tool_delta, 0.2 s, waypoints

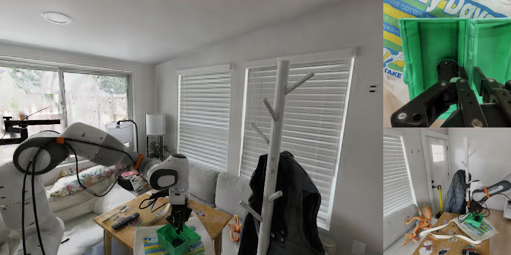R -38 584 771, 2 100 0, 74 -1 67, 16. Camera 668, 0 15 99, 100 -3 0

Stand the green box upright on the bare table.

R501498466502501499485
